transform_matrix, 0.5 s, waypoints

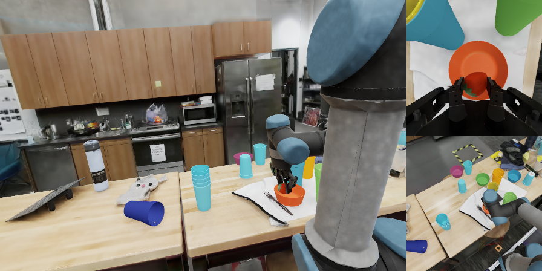R 408 -27 74, 14 -21 -97, -99 -3 -14, 39. Camera -211 438 495, 94 -23 -24, -26 -96 -10
matrix: 0.003 -0.990 0.140 0.408 -0.978 -0.032 -0.205 -0.027 0.208 -0.136 -0.969 0.074; gripper: 0.039

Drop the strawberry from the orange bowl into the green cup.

matrix: -0.005 -0.990 0.138 0.409 -0.979 -0.023 -0.203 -0.031 0.204 -0.136 -0.970 0.085; gripper: 0.000
